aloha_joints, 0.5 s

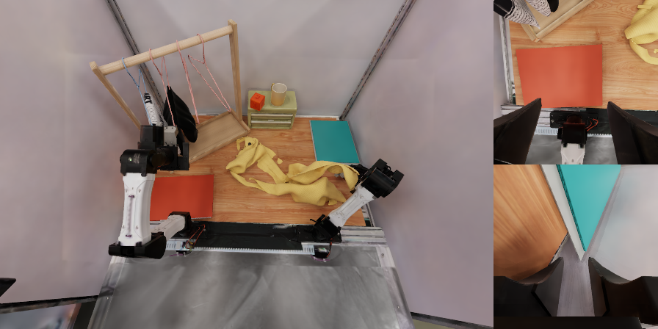R joints -47 120 39 51 -41 -97, 359 -579 12, 92 -4 -39, 37 -25 89, 35. L joints 0 58 85 -80 0 0, 190 304 300, 60 1 -80, 0 -100 0, 87. Camera -195 11 954, 51 2 -86, 3 -100 -1
[-0.009, 1.007, 1.481, -1.401, -0.005, -0.007, 0.99, -0.826, 2.102, 0.672, 0.892, -0.713, -1.692, 0.40]

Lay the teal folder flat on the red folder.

[-0.009, 1.007, 1.481, -1.401, -0.005, -0.007, 1.00, -0.812, 2.109, 0.698, 0.875, -0.706, -1.697, 0.42]
